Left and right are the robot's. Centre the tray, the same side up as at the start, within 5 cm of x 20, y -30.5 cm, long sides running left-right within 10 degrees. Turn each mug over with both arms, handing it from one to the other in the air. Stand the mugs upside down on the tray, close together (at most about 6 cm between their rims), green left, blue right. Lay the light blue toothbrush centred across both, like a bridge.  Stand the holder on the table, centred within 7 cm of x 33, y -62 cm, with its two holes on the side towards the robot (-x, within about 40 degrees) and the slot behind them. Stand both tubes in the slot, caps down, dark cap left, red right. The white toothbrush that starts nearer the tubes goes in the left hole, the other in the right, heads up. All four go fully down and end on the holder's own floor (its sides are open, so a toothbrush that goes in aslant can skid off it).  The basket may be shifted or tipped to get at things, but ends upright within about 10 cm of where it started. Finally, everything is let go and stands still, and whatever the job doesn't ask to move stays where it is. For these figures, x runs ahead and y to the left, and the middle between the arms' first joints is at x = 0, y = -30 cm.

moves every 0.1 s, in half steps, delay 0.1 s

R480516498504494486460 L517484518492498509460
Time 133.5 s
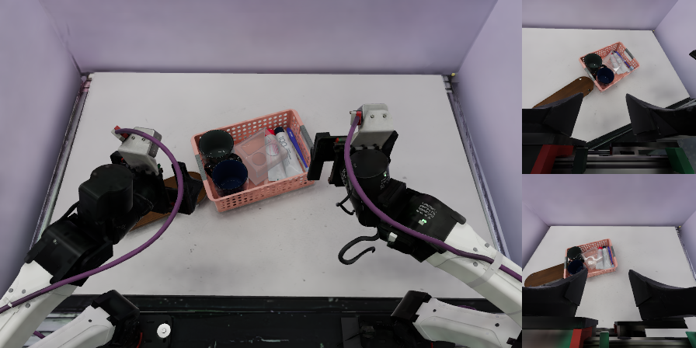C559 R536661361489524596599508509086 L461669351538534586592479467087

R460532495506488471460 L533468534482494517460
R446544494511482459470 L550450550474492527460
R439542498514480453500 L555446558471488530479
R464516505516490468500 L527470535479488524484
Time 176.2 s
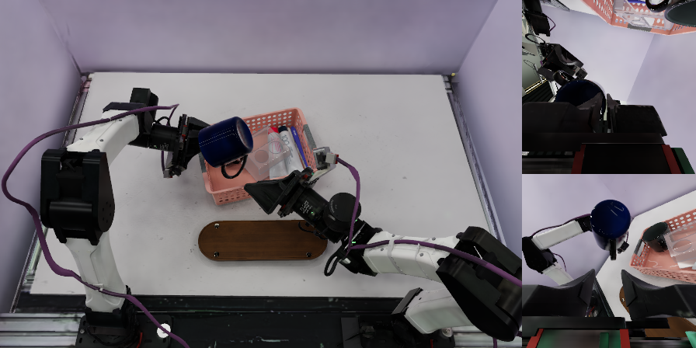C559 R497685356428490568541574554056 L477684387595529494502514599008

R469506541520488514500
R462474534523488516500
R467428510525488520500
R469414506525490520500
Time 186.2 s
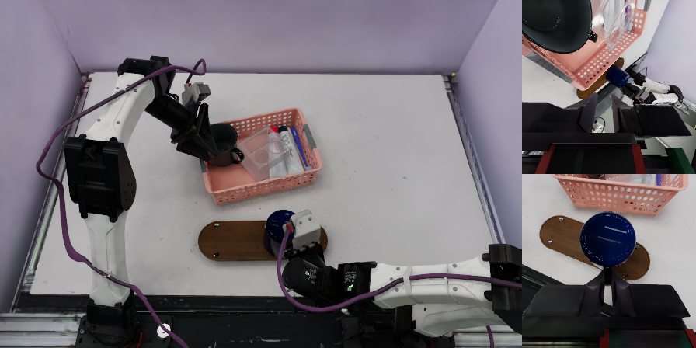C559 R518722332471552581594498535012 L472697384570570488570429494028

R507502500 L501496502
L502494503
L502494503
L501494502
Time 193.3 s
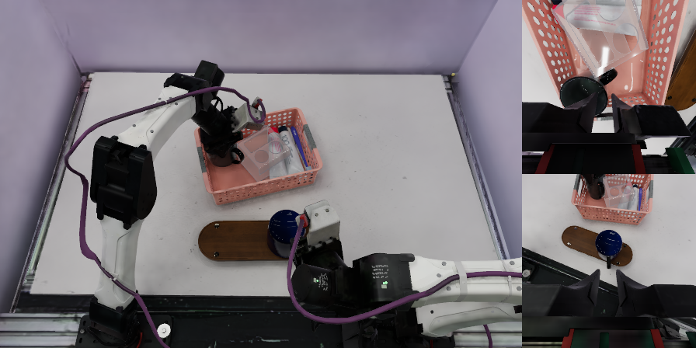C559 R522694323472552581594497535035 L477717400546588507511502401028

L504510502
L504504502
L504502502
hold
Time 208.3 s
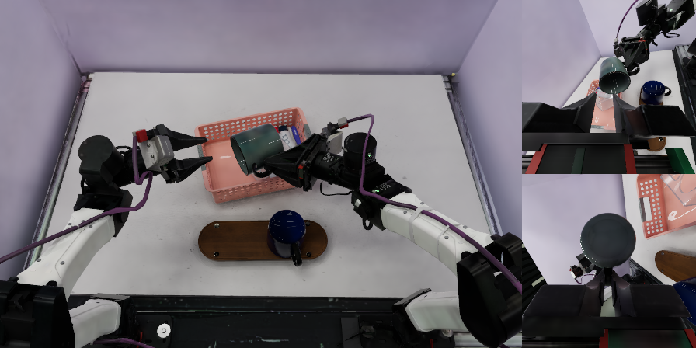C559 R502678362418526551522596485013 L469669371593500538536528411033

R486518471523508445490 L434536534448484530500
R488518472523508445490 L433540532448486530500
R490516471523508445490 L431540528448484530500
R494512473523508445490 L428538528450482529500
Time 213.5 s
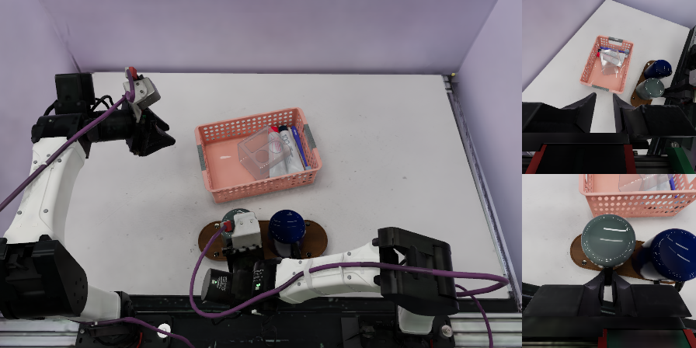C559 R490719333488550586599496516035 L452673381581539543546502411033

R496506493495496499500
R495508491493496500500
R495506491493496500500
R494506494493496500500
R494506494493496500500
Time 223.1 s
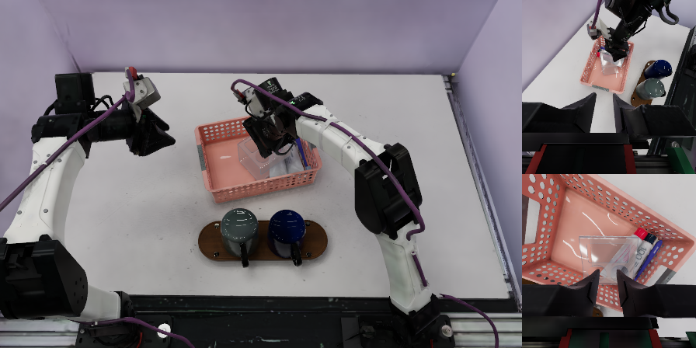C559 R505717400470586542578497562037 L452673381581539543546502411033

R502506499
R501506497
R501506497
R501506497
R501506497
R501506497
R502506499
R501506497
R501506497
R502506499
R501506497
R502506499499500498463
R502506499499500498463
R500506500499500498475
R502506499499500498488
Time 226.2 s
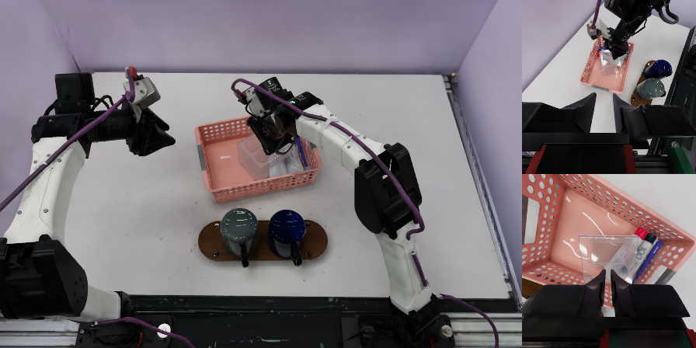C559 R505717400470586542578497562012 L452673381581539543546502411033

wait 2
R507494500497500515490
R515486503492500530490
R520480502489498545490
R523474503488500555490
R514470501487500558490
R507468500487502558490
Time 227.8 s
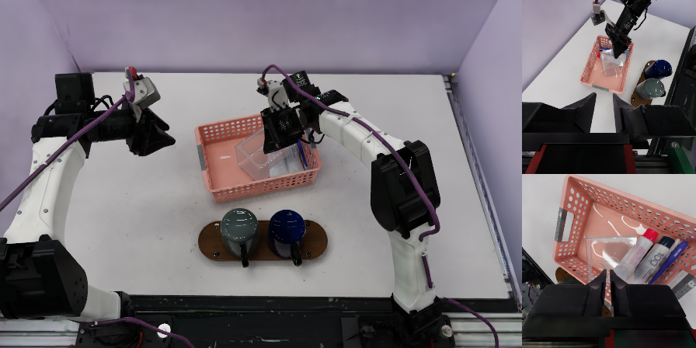C559 R503707398445578531574529560009 L452673381581539543546502411033

R520368498519502477491
R542402485512510472491
R556402477509516467491
R571414475513526474491
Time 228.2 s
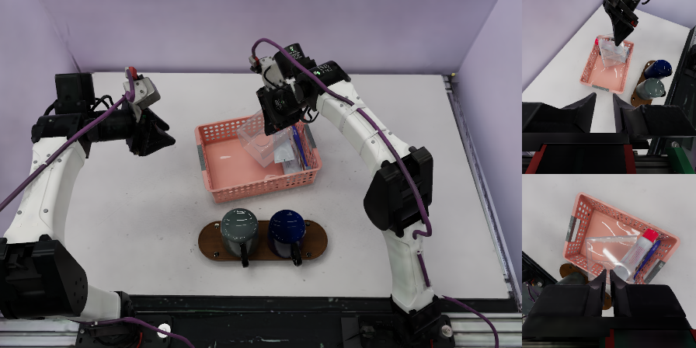C559 R507693398456582536579516559009 L452673381581539543546502411033

R585434471512534481491
R580454474512534489491
R585442476516540495491
R586420489524544502491
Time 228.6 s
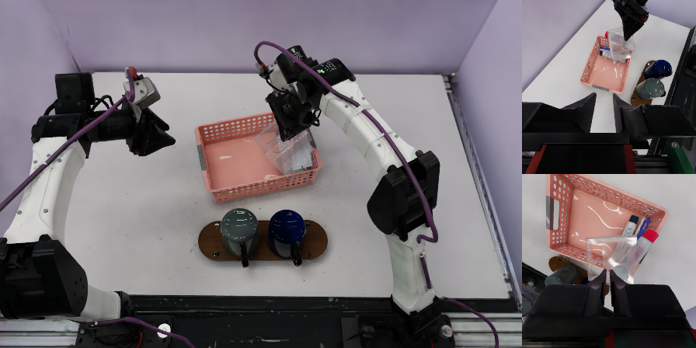C559 R517694392472589536586507551009 L452673381581539543546502411033

R583424496525542504491
R586428501527546503491
R585432504530548504491
R574438503530544504491
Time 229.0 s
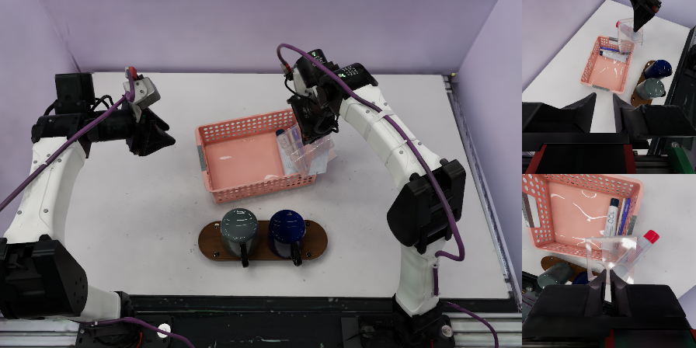C559 R530693388483590540593501536009 L452673381581539543546502411033

R579440500530544504491
R588446500529544502491
R585450499529542502491
R598460498527544498491
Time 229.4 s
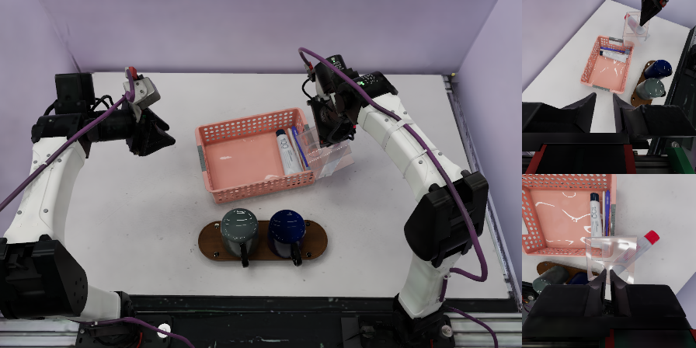C559 R539691386490588546598500521009 L452673381581539543546502411033

R606470496525546495491
R606478496523546496491
R610484494522544494491
R607488493523542496492
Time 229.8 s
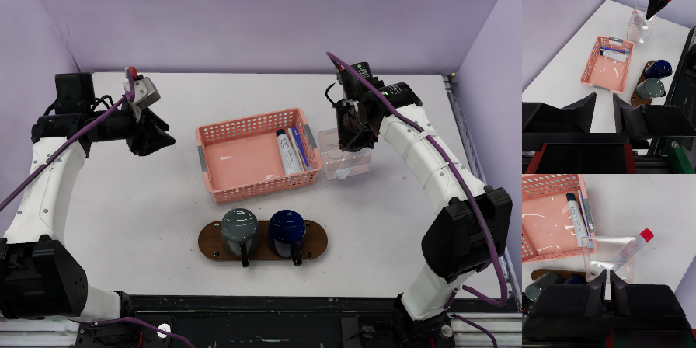C559 R554694382501588547600496504009 L452673381581539543546502411033

R600484497527540498492
R567466507532530503492
R565460513534528503492
R568466514534528503492
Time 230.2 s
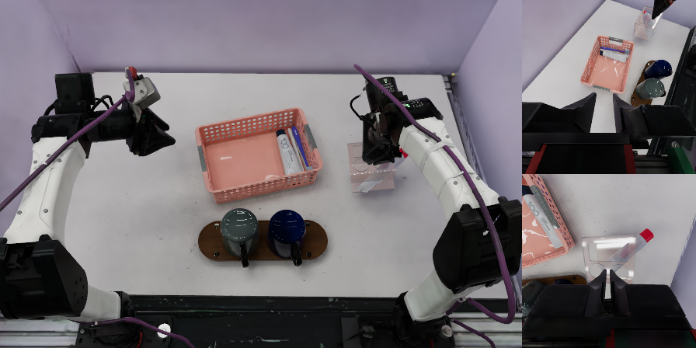C559 R566699378510589545599493491009 L452673381581539543546502411033

R582478506532532503492
R569474506529528502492
R562480510531526501492
R559488514532524500492
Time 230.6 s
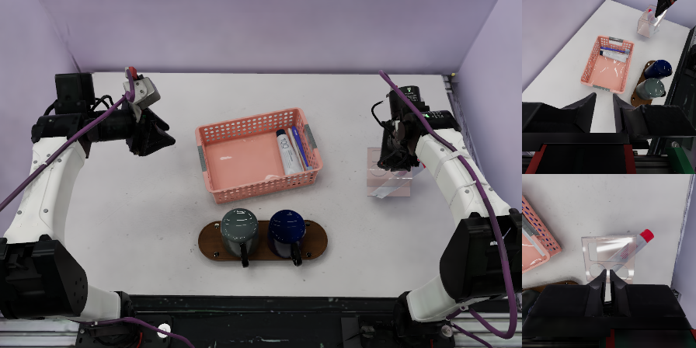C559 R577702376516588545597493479009 L452673381581539543546502411033

R561494513532524500492
R551506517531520501492
R531508526531514501492
R515508533532508500492
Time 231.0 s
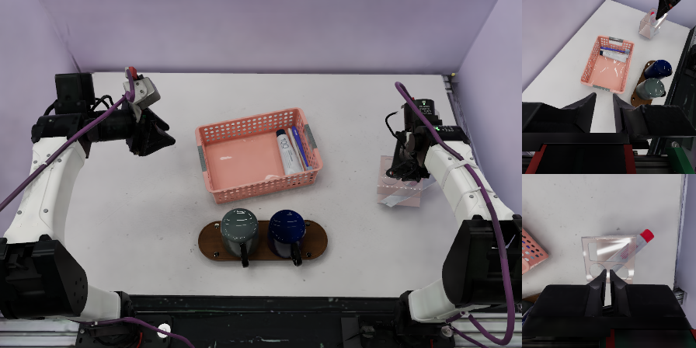C559 R584711373519588543595494471009 L452673381581539543546502411033

R508500534531506498492
R508492537531506498492
R508494530527506498492
R507496524523506500492
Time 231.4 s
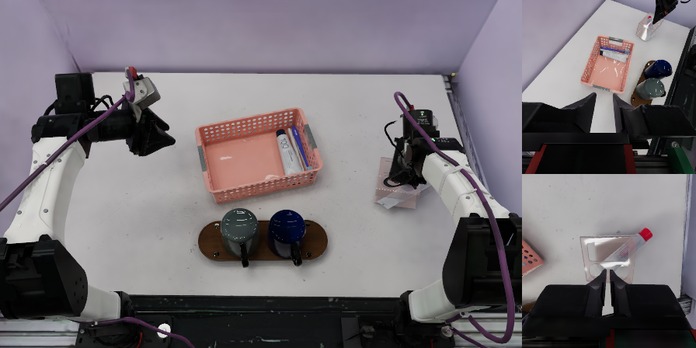C559 R584715374520586548595495470008 L452673381581539543546502411033

R508496521521506500492
R506494518519506501492
R502498515516504500493
R503502512514504501493
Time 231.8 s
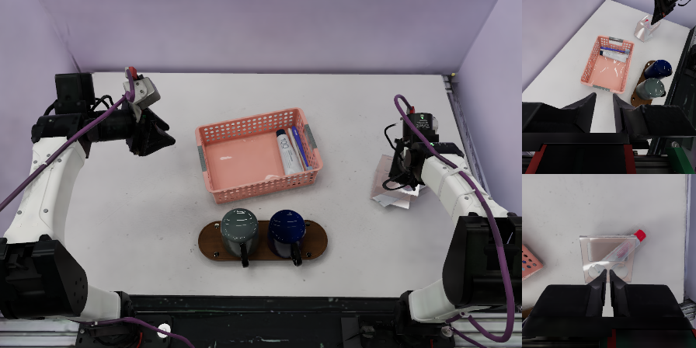C559 R585716376521584550595495469008 L452673381581539543546502411033

R502508511513504502493
R502508508512504500493
R502506503510504501493
R502508499507504500493
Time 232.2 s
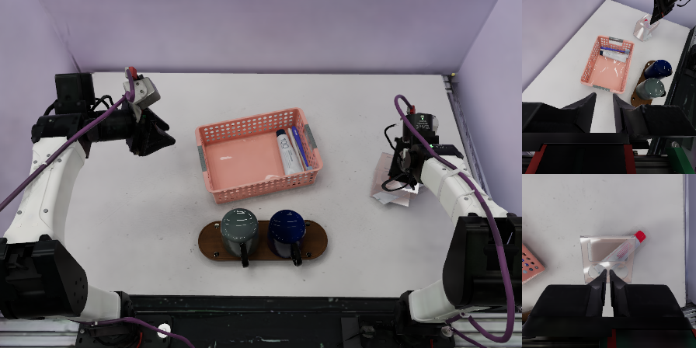C559 R585716377521582553595496469008 L452673381581539543546502411033

R501508497505504501493
R501508497505504501493
R501508497505504501493
R501508497505504501493
R501508497505504501493
R501508497505504501540
R501508497505504501540
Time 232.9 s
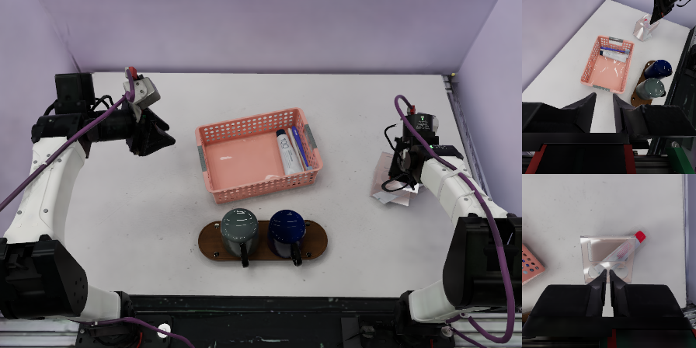C559 R585716377521582554595496469012 L452673381581539543546502411033

R501506497504504502535
R501492506508504502500
R502484511508504502500
R502486511507504500500
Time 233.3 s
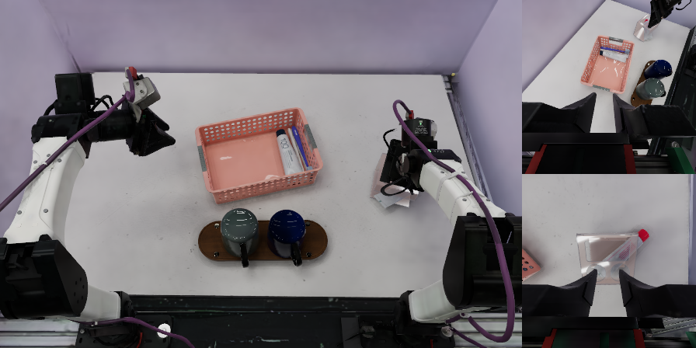C559 R585719376521583552595496469047 L452673381581539543546502411033

R501486506507502500500
R503462505
R502438503
R490418503503498498500
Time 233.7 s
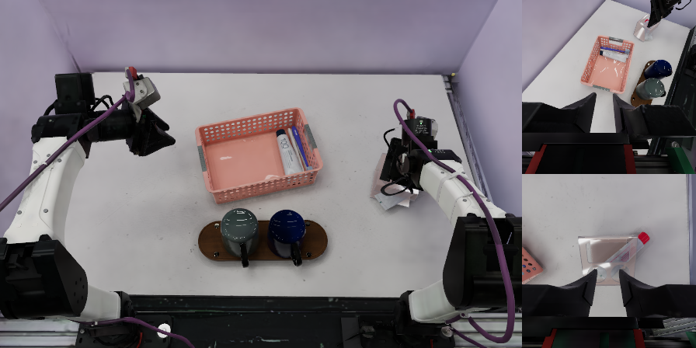C559 R585717376521582554595497468047 L452673381581539543546502411033

R477406509502496496500
R451420512499488494500
R430444511495482491500
R419462508493480488500
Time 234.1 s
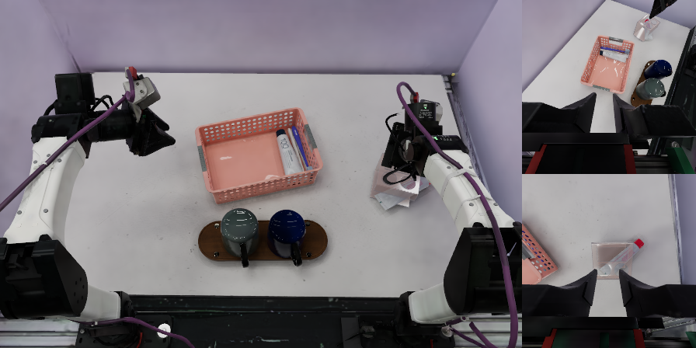C559 R580704380519579559596498472047 L452673381581539543546502411033

R418474510492480486500
R421480516491482484500
R423480519493482483500
R423480522494482482500
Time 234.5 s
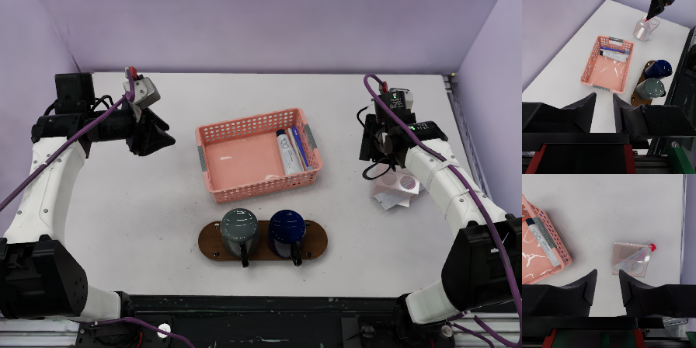C559 R566700384515578560598493484047 L452673381581539543546502411033

R421482520494482482500
R424486521494482482500
R423492522494482482500
R421498523496482481500
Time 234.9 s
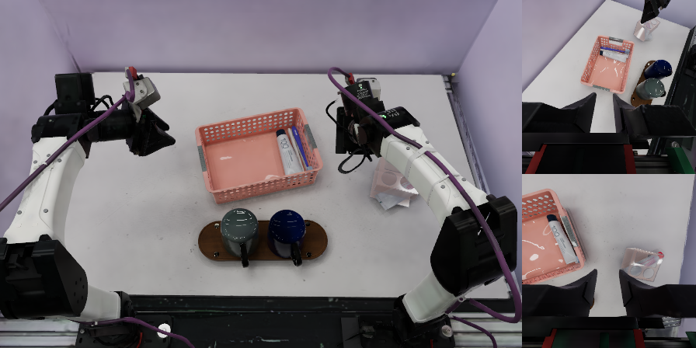C559 R551697388512578562599487496047 L452673381581539543546502411033

R423500522495482480500
R421506523497480479500
R421510523497478479500
R424512524497478479500
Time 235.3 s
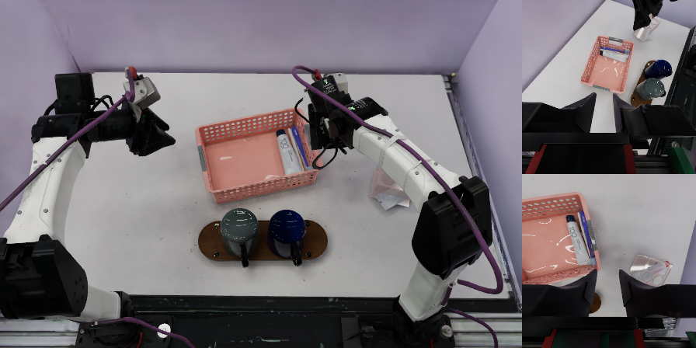C559 R539698392510577563598483504047 L452673381581539543546502411033

R422516525497476479500
R422518525499476478500
R427520522499478478500
R444538519500480479500
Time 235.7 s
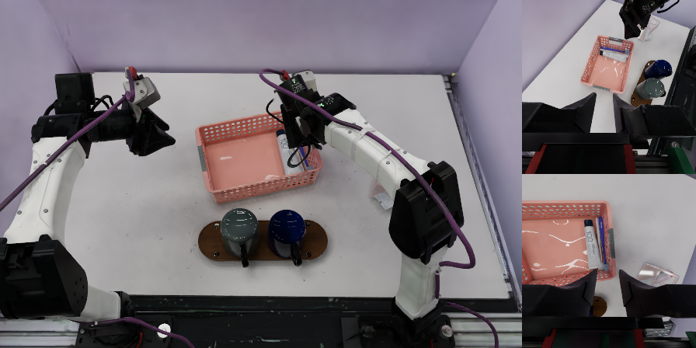C559 R525702397507577564596477516047 L452673381581539543546502411033

R462550518499484482500
R477554516500488484500
R487552517500492488500
R493554511500494488500
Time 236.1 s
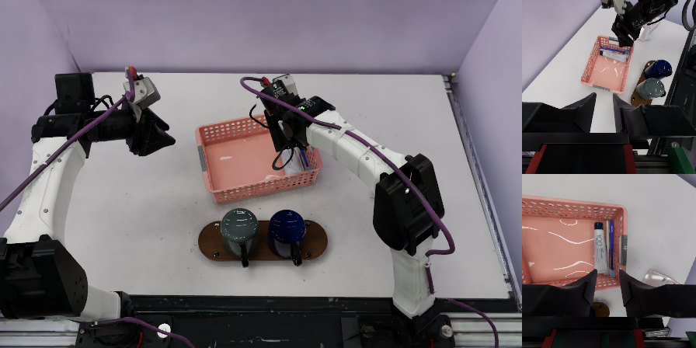C559 R521707399507576564595475520047 L452673381581539543546502411033

R497552506498496489500
R499548505498496489500
R499540505499496491500
R500538504499496491500
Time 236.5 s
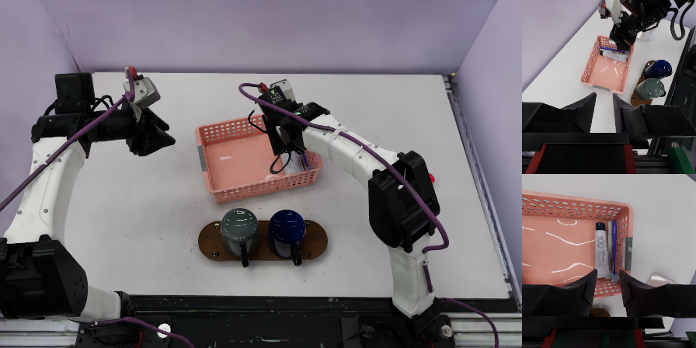C559 R521712400507576564594474521047 L452673381581539543546502411033

R500536504498496489500
R499536503498496489500
R499538503498496489500
R503534501498496489500
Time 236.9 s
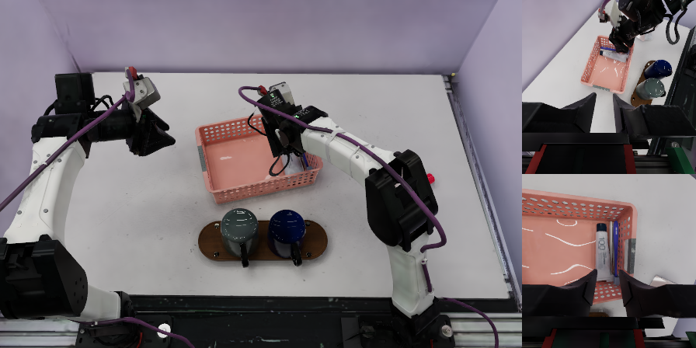C559 R520715401507576565594474521047 L452673381581539543546502411033

R504528500498496489500
R503522498498496489500
R503520498497496490500
R502518496497498490500
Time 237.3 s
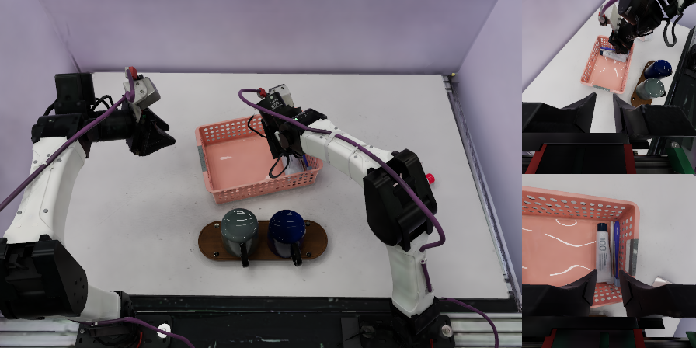C559 R520716401506576565594474521047 L452673381581539543546502411033

R502518496497498490500
R502516496497498490500
R503510498498498492500
hold
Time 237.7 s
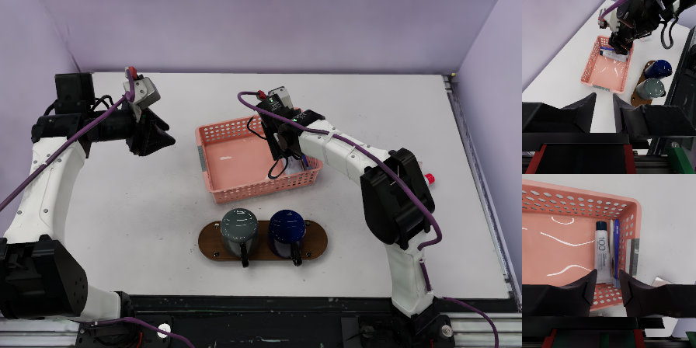C559 R521718401509576564593471522047 L452673381581539543546502411033

R501496497
R498496497
R498496497
R496496498
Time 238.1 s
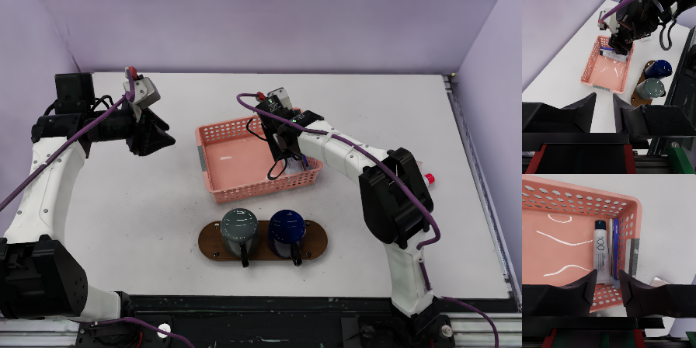C559 R521719401509576564593470522047 L452673381581539543546502411033

R497496499
R498496501
R499494503
R499494503
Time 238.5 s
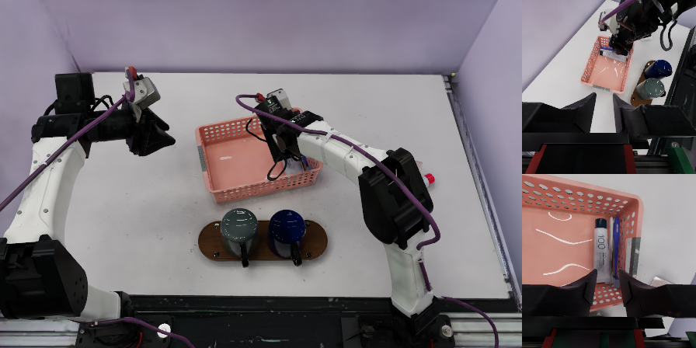C559 R521719400510577563593470523047 L452673381581539543546502411033

R499494503
R498494504
R499494503
R499494503
R499496503
hold
R510484506491504496470
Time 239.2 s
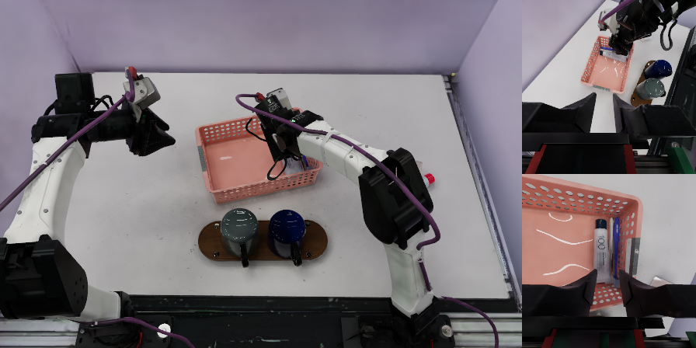C559 R521718401509577564593470522047 L452673381581539543546502411033

R524474509481508488470
R530478512475508485478
R541500504471510482500
R550528487467510480500
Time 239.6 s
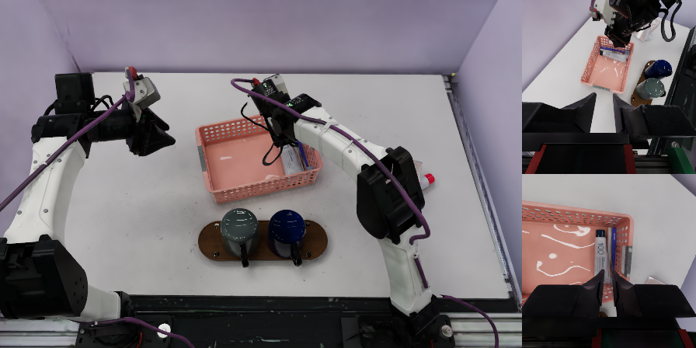C559 R520710406512578562593469522017 L452673381581539543546502411033

R546542480471508482500
R535542480476506486500
R527536487481504490500
R523532496486506492500
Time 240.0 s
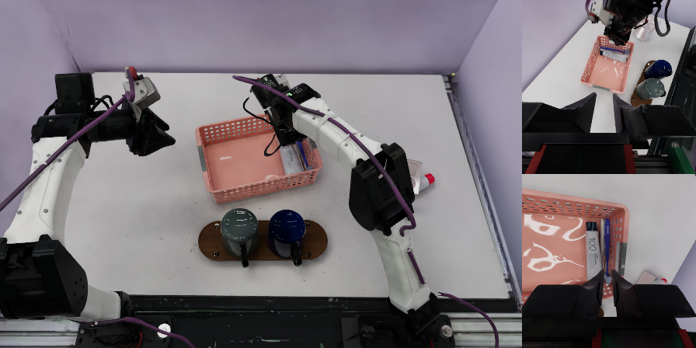C559 R524713404519583553591465524017 L452673381581539543546502411033

R522530501487506494500
R520528498490504494500
R516524495491504496500
R515518494494504497500
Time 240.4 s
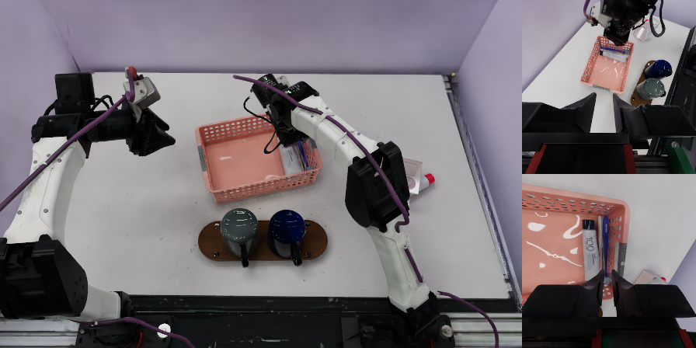C559 R525715405521584550590464523017 L452673381581539543546502411033

R513516495494504497500
R511516496494504497500
R511516496495504499500
R511516498495502499500
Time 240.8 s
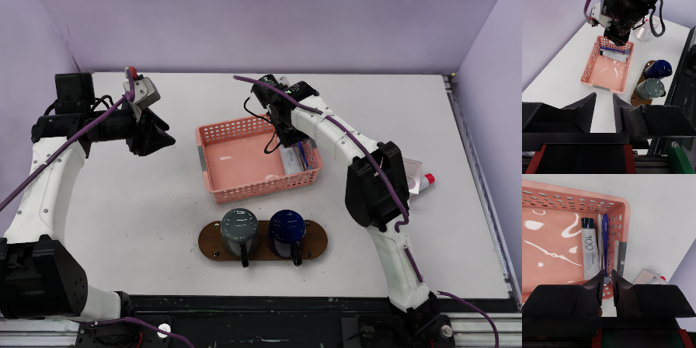C559 R526716404522584549590463524017 L452673381581539543546502411033

R508512498
R505510497
R500508496
R497506495
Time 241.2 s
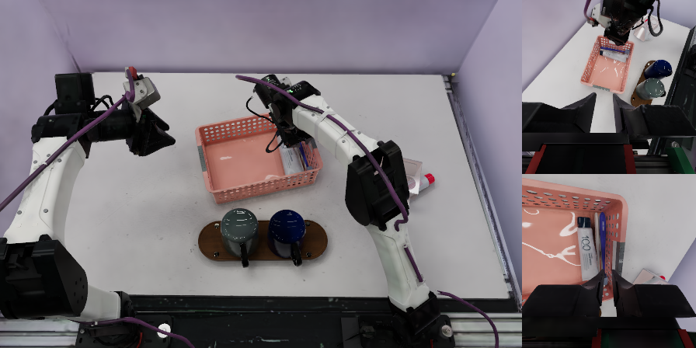C559 R527716405522585548590463523017 L452673381581539543546502411033

R497504495
R498504497
R498504497
R498504497
R498504497
R498502497
hold
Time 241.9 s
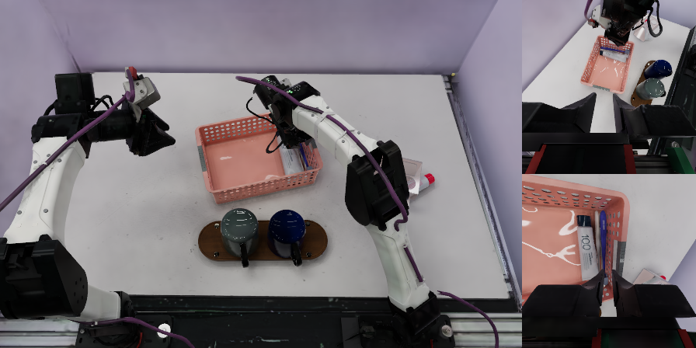C559 R527717404522585547590463523017 L452673381581539543546502411033

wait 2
R498498501
hold
R498496501
R498496504
R498496504
R499516505506500494500
R499536505510498490500
R500538504509498488500
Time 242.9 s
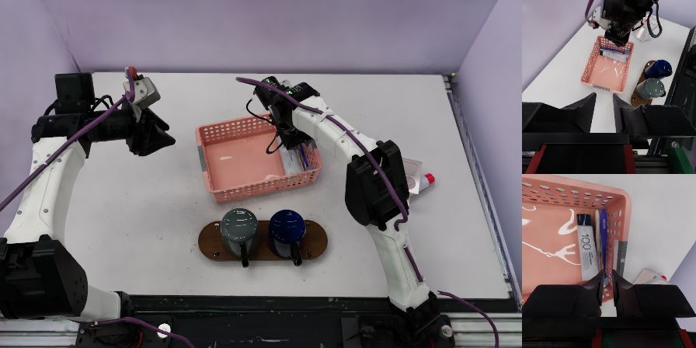C559 R528720404523585547590463524017 L452673381581539543546502411034

R502534508513498486500
R498518517516496488500
R501518518518498487500
R506518515513498490500
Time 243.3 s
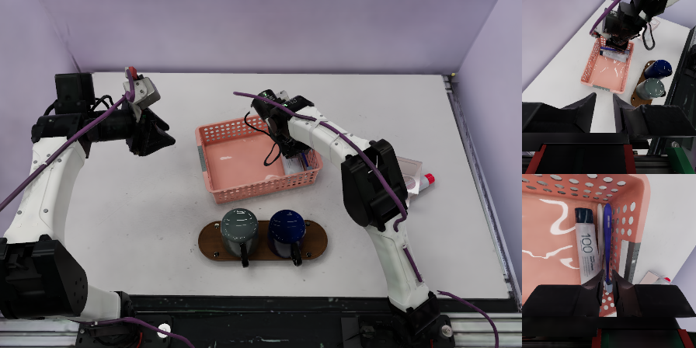C559 R528727403527583548588458523017 L452673381581539543546502411034

R507510517512498493500
R507506517510498494500
R509506516508498493500
R511504515508498493500
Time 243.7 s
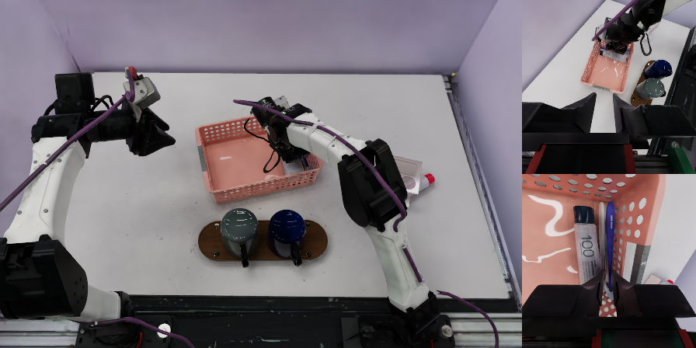C559 R528730403527582550588457523017 L452673381581539543546502411034

R512506514508498493500
R512508509505498493500
R510504506503498494500
R507498508503498494500
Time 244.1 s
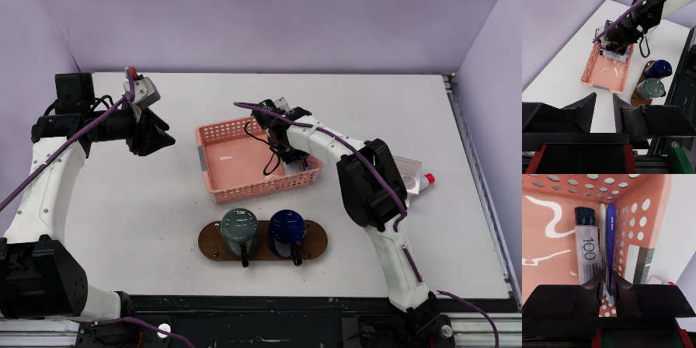C559 R528732404527581552587457523017 L452673381581539543546502411034

R508498507503498494500
R508498507503498494500
R508498507503498494500
R507498505504500495500
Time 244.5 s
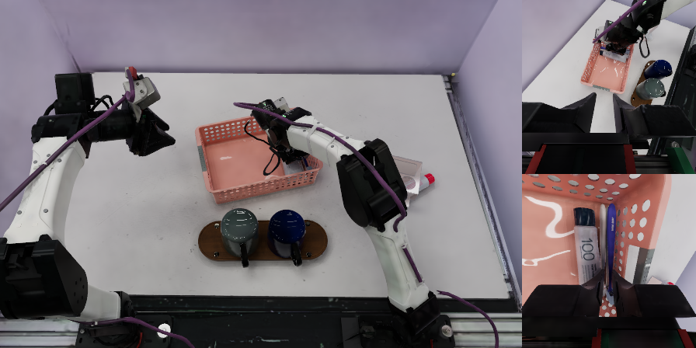C559 R528732404527581552587456523017 L452673381581539543546502411034

R506498503
R505498501
R506498499
R506498499
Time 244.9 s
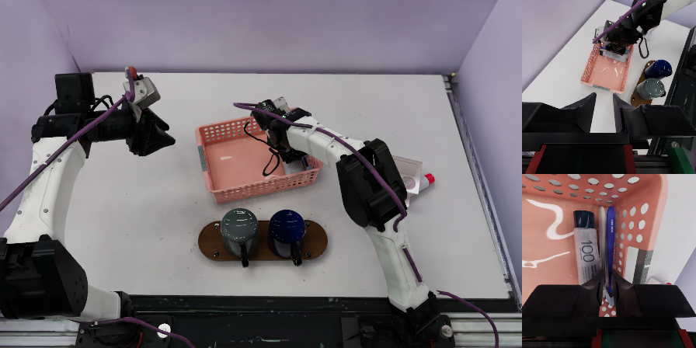C559 R528732405528580554586455522017 L452673381581539543546502411034

R503498498
R503498498
R502498496
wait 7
R501500497497500499483
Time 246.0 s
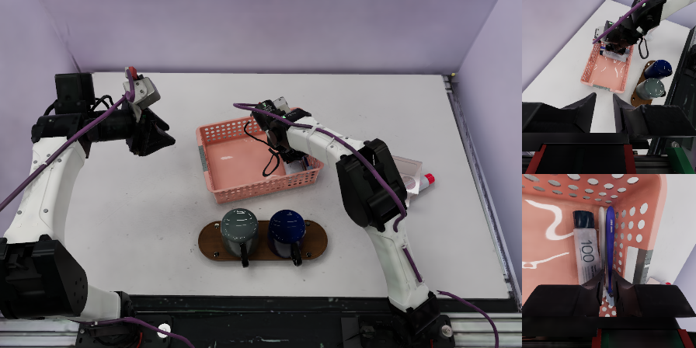C559 R529732405528579554586454522017 L452673381581539543546502411034

R501500497497500499483
R501498497498500501489
R497498502499500503493
R497498502499500503493
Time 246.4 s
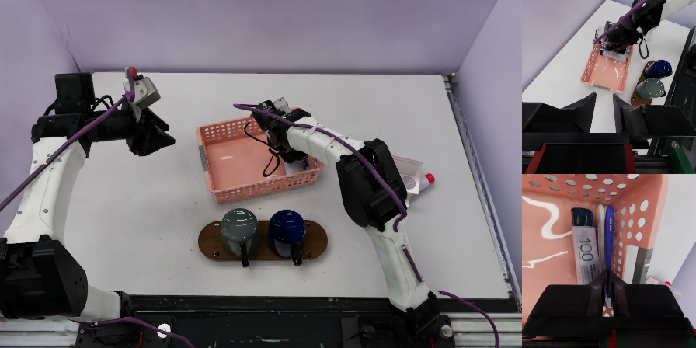C559 R529732405529580553585453523008 L452673381581539543546502411034

R497498502499498503493
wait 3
R497498502
R497498502
R497498502
R497498502
R497498502
R497498502
R497500502
R497500502
R497498502
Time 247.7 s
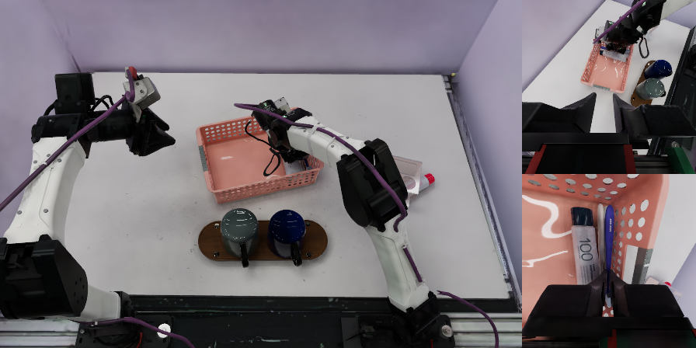C559 R529732405529580553586454523008 L452673381581539543546502411034

R497500502
hold
R497498502
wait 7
R495476499
R490454494
R483410487
R482370481
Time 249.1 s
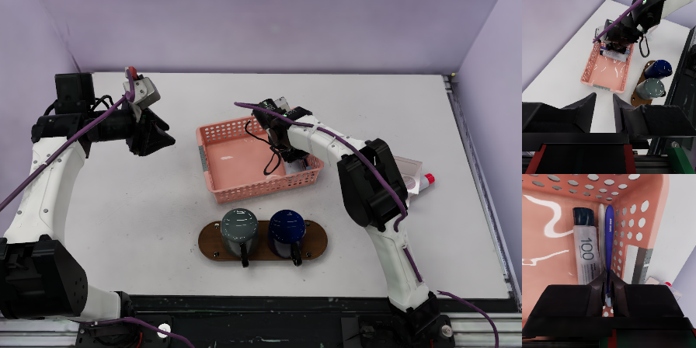C559 R528727405527581552586455524008 L452673381581539543546502411034

R481338476
R483328466502504496493
R491360449500494496493
R500402433493486492493
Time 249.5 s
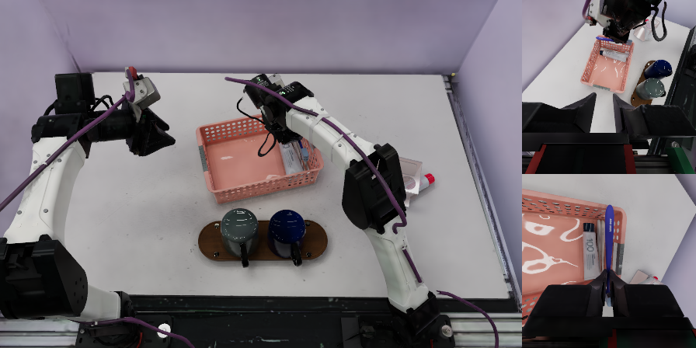C559 R522703405522579558588458523008 L452673381581539543546502411034

R504464412487472489493
R495486408486460492493
R485494410491450496493
R469484423498446504493
